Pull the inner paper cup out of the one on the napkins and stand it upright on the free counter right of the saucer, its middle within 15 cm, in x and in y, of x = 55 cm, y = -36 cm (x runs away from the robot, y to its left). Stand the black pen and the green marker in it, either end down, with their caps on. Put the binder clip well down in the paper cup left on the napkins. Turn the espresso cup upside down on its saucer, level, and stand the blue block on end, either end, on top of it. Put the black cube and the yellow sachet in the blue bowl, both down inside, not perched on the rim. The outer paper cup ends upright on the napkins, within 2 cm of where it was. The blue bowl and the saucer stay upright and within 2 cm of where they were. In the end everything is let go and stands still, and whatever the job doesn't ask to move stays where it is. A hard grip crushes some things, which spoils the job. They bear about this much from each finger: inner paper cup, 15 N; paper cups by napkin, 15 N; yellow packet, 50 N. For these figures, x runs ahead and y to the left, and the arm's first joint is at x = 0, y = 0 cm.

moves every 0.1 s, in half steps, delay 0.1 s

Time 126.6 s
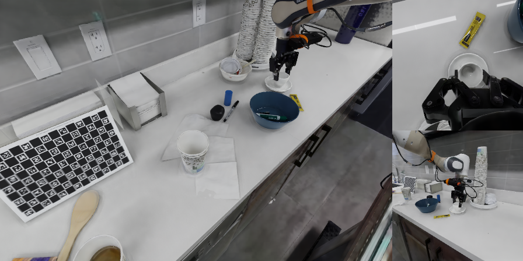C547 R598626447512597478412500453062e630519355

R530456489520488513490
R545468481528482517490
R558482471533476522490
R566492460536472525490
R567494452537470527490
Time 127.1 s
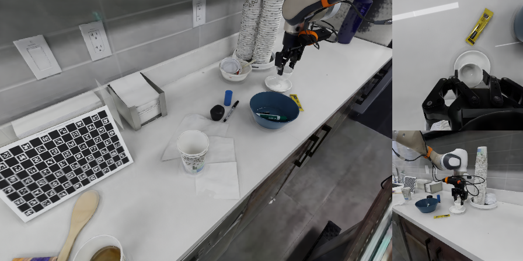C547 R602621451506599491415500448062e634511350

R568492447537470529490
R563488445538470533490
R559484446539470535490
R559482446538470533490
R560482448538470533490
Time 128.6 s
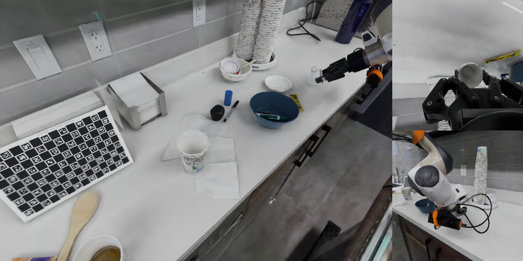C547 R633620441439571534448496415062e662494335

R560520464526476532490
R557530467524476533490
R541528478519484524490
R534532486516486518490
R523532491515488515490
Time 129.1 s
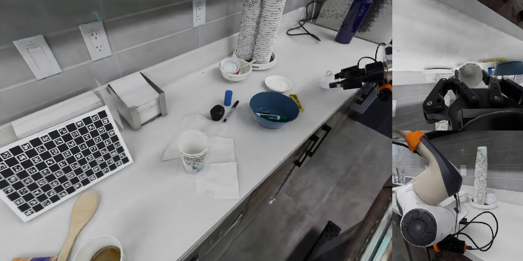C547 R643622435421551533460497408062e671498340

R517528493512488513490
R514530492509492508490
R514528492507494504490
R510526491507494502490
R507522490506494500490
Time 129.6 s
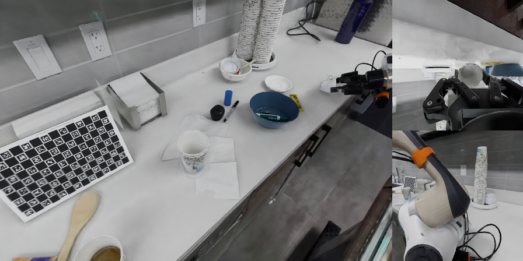C547 R646627436416543532464498407062e676503346

R507520488504496501490
R507522488
R505520488
R505514488
R505508488
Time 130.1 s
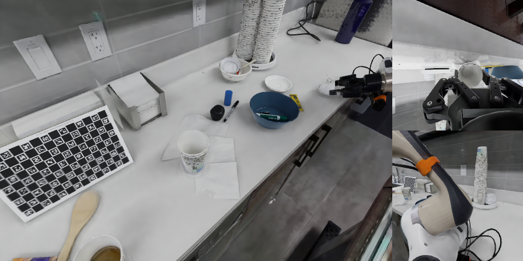C547 R646630436415542531465498406062e678506349

R505504488505498496490
R505504488505498496490
R505504488
R505504488
R502504487
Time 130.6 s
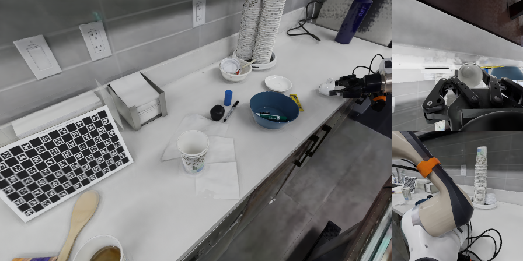C547 R647631436415542531466500406062e678506349

R501504487
R497504488
R497504488
R497504488
R497504490497500497522
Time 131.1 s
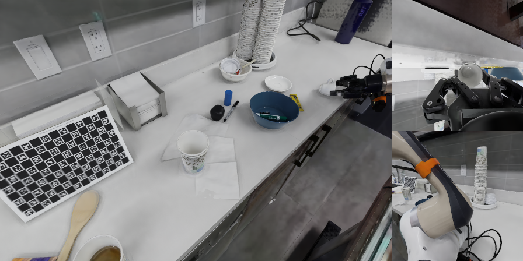C547 R647631435414541531466501406062e679506349

R500504492497500497522
R501504496497500497522
R502502501499500498516
R502498508499500498508
R502496508
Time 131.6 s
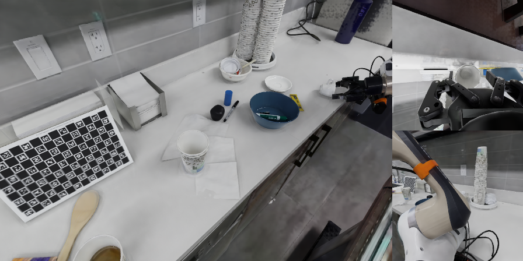C547 R647632433415542531466499406083e679506348

R502496508
R500494508
R500496508
R500498506
R499500504
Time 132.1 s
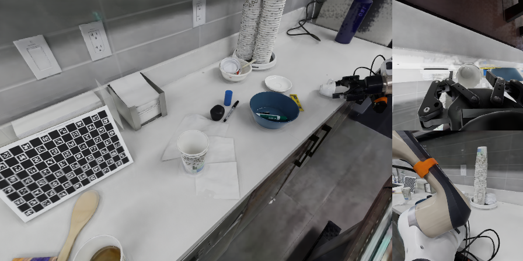C547 R647631434415542531466500406084e678506348

hold
R499504502495500491500
R499504502492500479500
R498502501486500466500
R496496499484500459500
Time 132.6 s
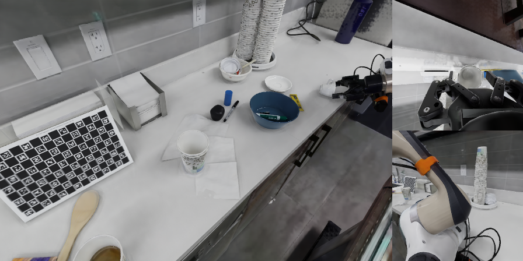C547 R648633435419550530466500406084e676504347

R495492495482500453500
R495492491482500453500
R498494484482502451500
R502498479480502452500
R504502476480502452500
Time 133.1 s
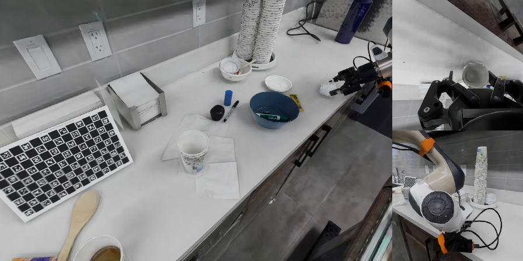C547 R647632437436573523467501406084e668499343

R506504476481502454500
R506506477481504454500
R508508477480504452500
R508508477480504452500
R508510477480504452500
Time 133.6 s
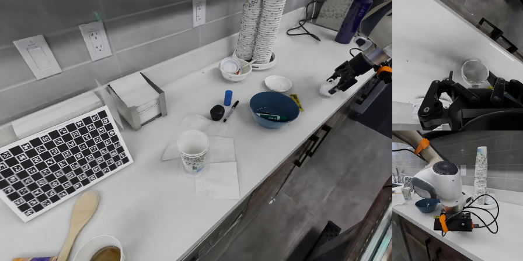C547 R647631437466593513468501405084e659496339

R508510477480504452500
R511510480480504452500
R512510484480504452500
R513510488478504452500
R515512487476506453500
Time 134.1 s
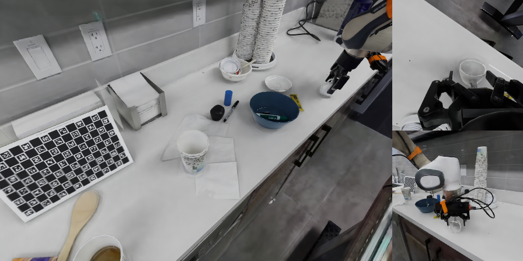C547 R646631436494600506468504405084e653496338

R518516491474506451500
R521518492473506449500
R521520494472506446500
R522518496474506445500
R522516498473506443500
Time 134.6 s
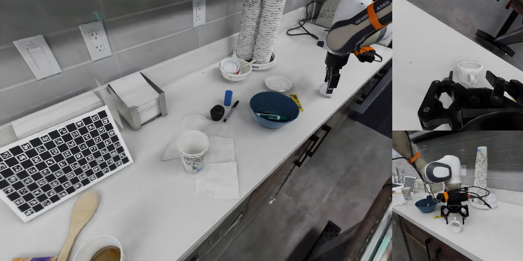C547 R646630435523597495468503405084e645499340

R522516498473506443500
R525514499473506443500
R525512501475506443500
R523510502475504441500
R523508500475504441500
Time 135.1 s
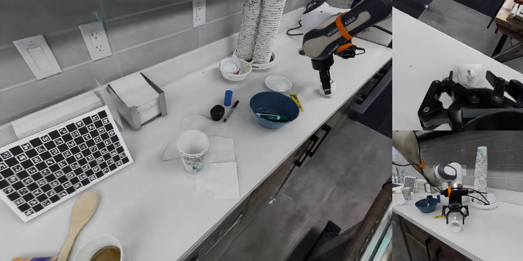C547 R646631434552584484468501405084e633509347

R521508500475504441500
R519508501478506446500
R517506501479506450500
R517506501485506463500
R516504499489506476500
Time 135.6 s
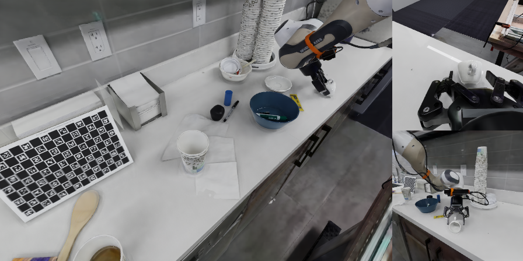C547 R647631435574563476468501405084e623522353

R515502496491506484500
R518496491493506490500
R518494489493506491500
R515496485491506492500
R511500488492504494500
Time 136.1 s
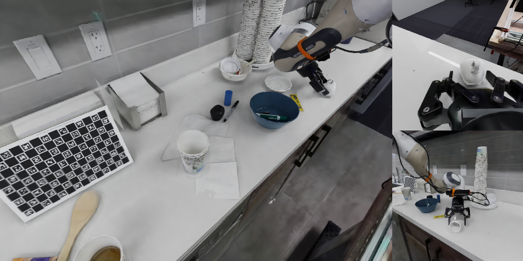C547 R648631436577558474467502406084e620527356

R506506492495502495500
R503506495
R501504498
hold
R498496499
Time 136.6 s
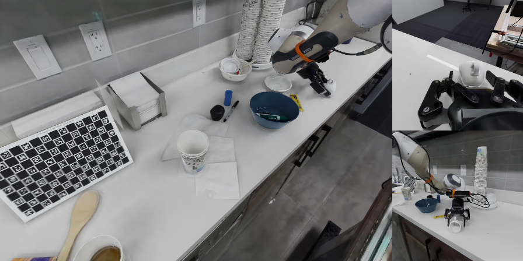C547 R649632435579555472466501406084e620529356

R498496499
R497498497
R499500496
R499500496
R499500496
R499500496
R499500496
R499500496
R499500496
hold
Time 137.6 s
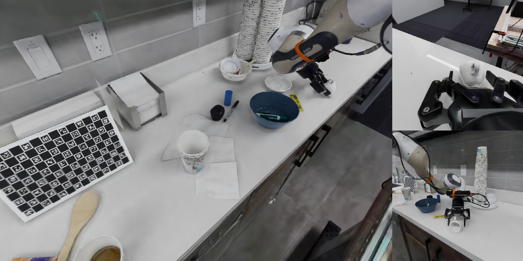C547 R649632435579555472466500406084e620529356

hold
hold
hold
hold
hold
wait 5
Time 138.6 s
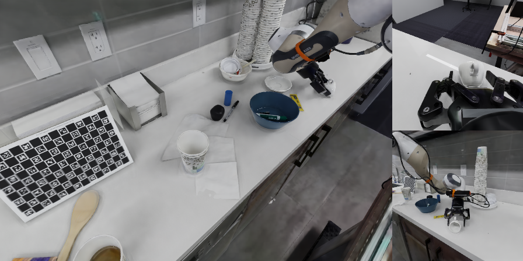C547 R649632435578555471466500406084e620529356

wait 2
R498502501500500500460
R498502501500500500460
R498502501500500500460
R498502501500500500460
R498502501500500500460
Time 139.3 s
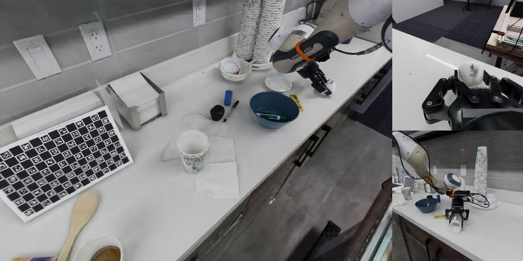C547 R649632434578555471466500406060e620529356

R498502501500500500460
R498502501500500500460
R498502501500500500460
R500502500
R500502500
R500502500
R500502500
R498486501501500502490
R496472501501500504490
R487454504504500513490
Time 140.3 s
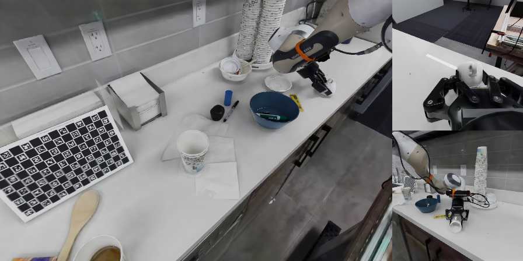C547 R649631435578555471466500406057e620528356

R477440507508500521490
R465438508511500532490
R457444508514498542490
R451456510518498549490
R451466510519498553490
